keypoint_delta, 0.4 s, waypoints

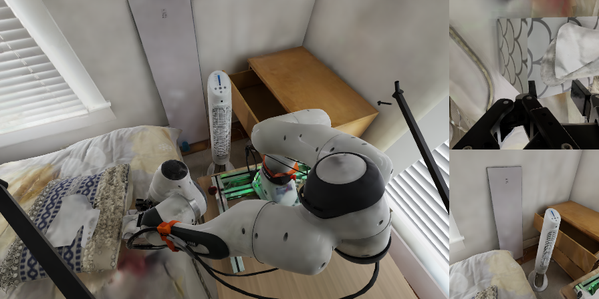R -274 778 259, -42 91 -4, -90 -42 -6, 44. Camera 958, 0 81 58, 100 0 0

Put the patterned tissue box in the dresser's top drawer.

R496554498506503500497500499
